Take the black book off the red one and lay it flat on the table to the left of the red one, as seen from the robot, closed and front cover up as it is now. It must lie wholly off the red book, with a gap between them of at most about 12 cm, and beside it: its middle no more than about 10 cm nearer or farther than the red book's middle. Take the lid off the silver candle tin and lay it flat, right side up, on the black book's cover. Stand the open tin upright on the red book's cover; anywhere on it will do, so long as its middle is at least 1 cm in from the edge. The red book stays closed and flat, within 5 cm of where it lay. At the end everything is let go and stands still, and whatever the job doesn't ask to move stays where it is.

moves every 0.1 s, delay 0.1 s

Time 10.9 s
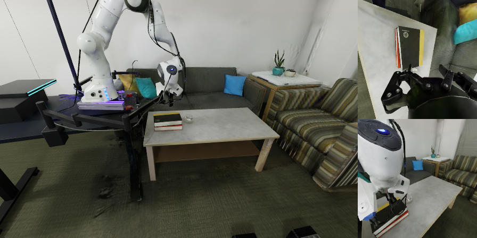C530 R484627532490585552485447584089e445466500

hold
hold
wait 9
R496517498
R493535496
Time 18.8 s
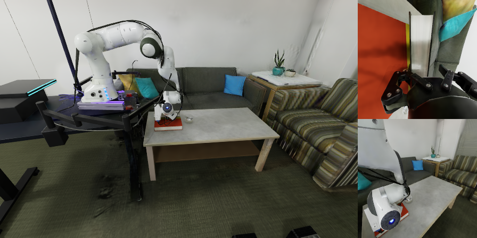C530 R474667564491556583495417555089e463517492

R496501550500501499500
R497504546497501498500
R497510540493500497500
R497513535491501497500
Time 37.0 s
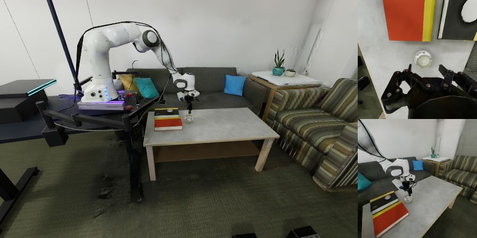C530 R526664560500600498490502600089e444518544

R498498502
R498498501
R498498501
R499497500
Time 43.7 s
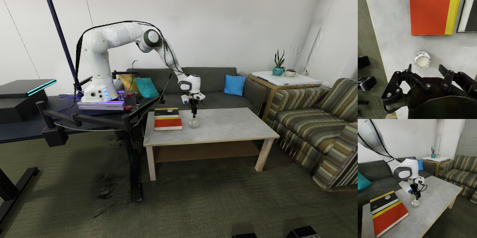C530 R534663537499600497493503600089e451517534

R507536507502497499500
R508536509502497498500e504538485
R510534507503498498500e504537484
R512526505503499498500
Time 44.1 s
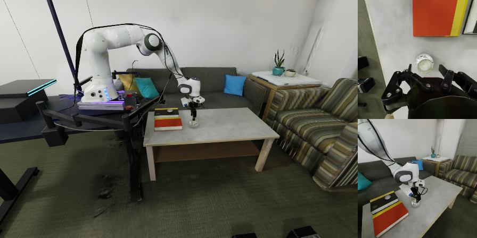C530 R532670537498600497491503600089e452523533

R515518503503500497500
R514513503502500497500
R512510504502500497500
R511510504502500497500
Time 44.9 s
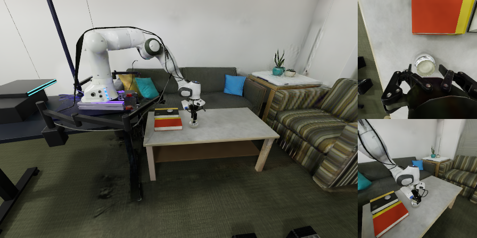C530 R534676537498600498491501600089e452529530

R505499503
R503498503
R500498502
hold
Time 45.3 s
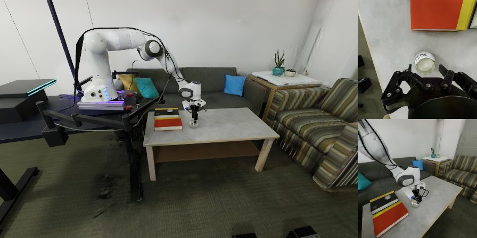C530 R536676538500600500491500600089e453530529

R498499499
R498499498
R498499498
R498499498
R498499498
R498499498
R498499498
R498499499
R499499500
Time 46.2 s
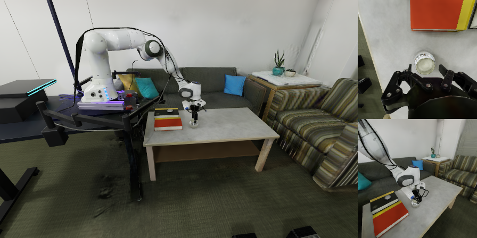C530 R536676538500600500491500600089e452530529

R499498500
R499498501
R499498501
R499498501500499500460
R500498500500500500460
R500498500500500500460
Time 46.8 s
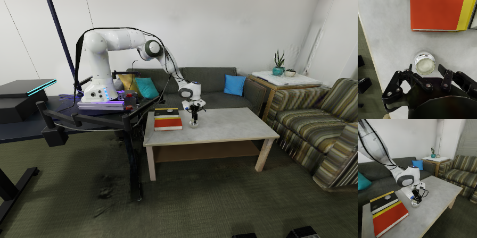C530 R536676538500600499491501600080e452530529

R500498499500500500460
R500498499500500500460
R499499500500500500460
R500499500500500500460
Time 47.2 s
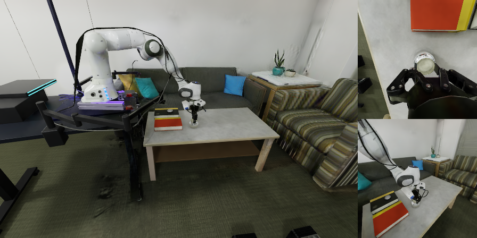C530 R536676538500600499491501600059e452530529

R500499500500500500460
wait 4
R501484501
R501468501
R498450501
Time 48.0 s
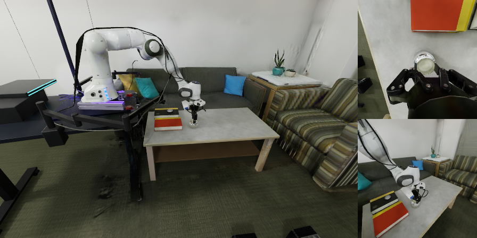C530 R535675538500600499491501600059e452528530

R494436501
R468445501
R442458500
R418476500
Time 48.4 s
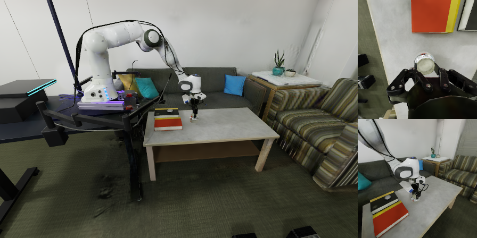C530 R534661538501600499491501600059e452514533

R405488501
R401492501
R405491501e491455495
R414493500e497465489
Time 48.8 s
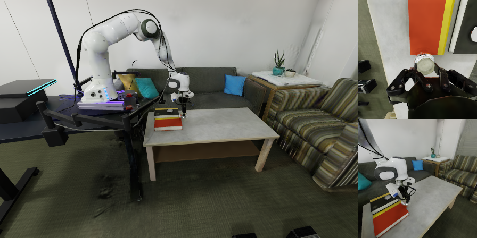C530 R508659539500600498491502600059e448500537

R423495500
R452504499
R478513498
R499516498
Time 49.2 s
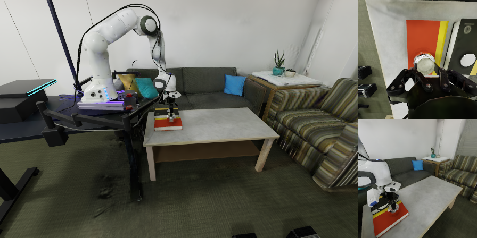C530 R484660539499600497489503599059e447494536

R510518499503501499490
R513516501503501498490
R513514503502501498490
R513512504502501498490
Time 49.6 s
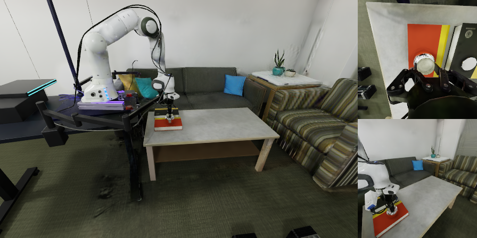C530 R482662538499600497489502599059e448495534

R513510505502501498490
R513510505502501498490
R513509505502502498490
R511509503
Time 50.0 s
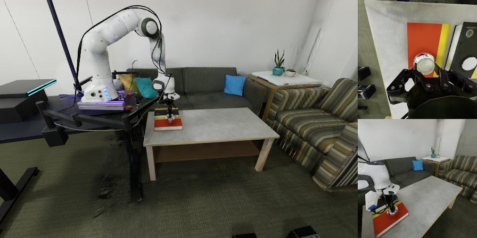C530 R483663538499600498489502599059e449496533

R508507502
R505504500
R502502500
hold
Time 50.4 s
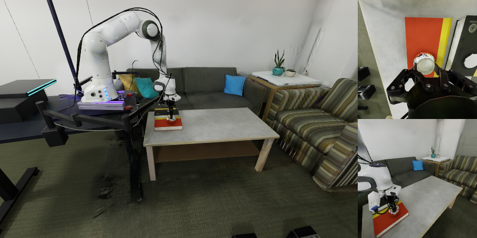C530 R485665539500600499491501600059e450499533

hold
hold
R499499501500499500530
R499499501500499500530
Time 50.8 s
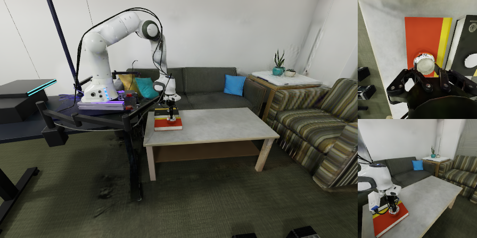C530 R486665539501600499491501600059e450499532

R499498501500500500530
R498498499500500501522
R498487499500500501513
R498475498500500501505
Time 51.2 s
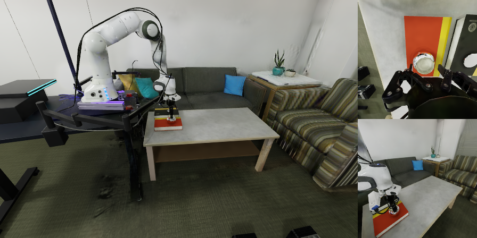C530 R486665539501600500490501600086e450498532

R497454498
R495436497
R493423497
R489415498499500503500
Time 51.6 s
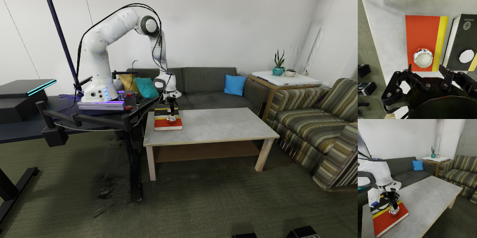C530 R489656540503600500490500599089e448491532

R485434498499501504500
R482456498499502504500
R481477497499502504500
R484491494499502504500
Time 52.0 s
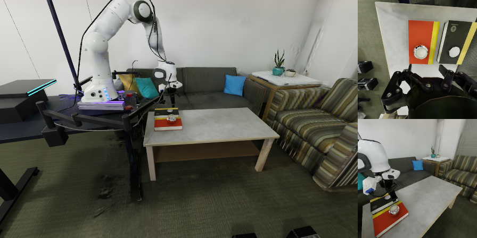C530 R489639541503600500488500599089e439476533

R487496494499502503500
R490496495499502503500
R493495498
R496495501
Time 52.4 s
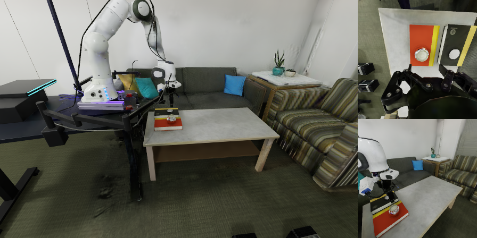C530 R486639539501600499490501599089e438475533

R498496502
R499498501
hold
hold
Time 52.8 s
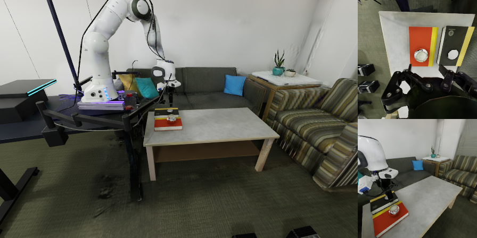C530 R485637539500600499490501600089e437473534

hold
hold
hold
hold
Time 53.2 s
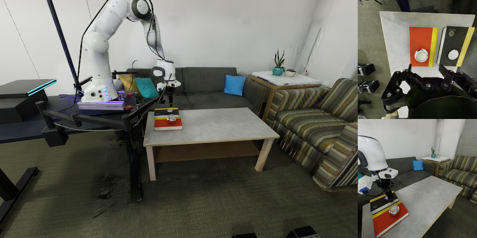C530 R485637539500600499490501599089e437473534

hold
hold
hold
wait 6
R501501502
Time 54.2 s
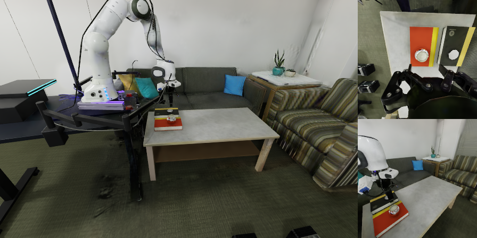C530 R485637539500600499490501599089e437473533

R501501502
R501501502
hold
hold
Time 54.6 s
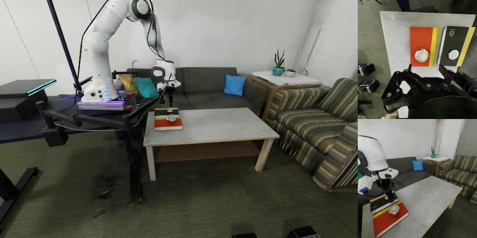C530 R485637539500600499490501599089e437473533

hold
hold
hold
hold
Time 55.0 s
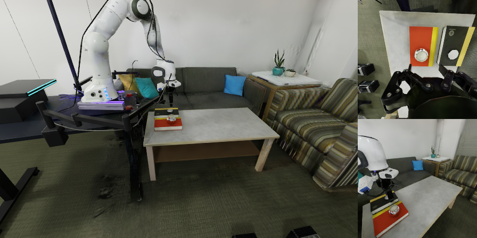C530 R486637539500600499490501599089e437473534

done
